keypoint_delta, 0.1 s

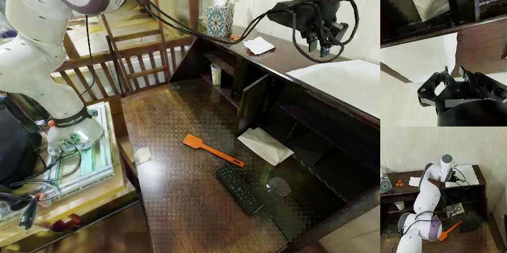R 379 203 499, 45 89 10, -21 -1 98, 42. Camera 523, -6 71 70, 100 8 0

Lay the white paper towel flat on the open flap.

R509517503501500492502501501
